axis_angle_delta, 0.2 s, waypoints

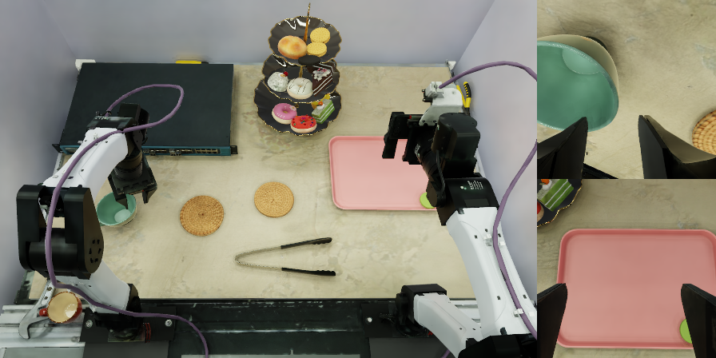R 331 -297 239, 90 -1 -44, -1 -100 0, 87. L 271 313 77, 5 25 -97, 42 -88 -20, 37. Camera -147 16 954, 47 -2 -88, -2 -100 1

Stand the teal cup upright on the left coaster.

right position: 0.0 0.0 0.0; rotation: -0.12 -0.99 0.07 0.1; gripper: 8.7
left position: 0.5 0.6 -3.0; rotation: 0.17 -0.91 -0.38 0.6; gripper: 3.6
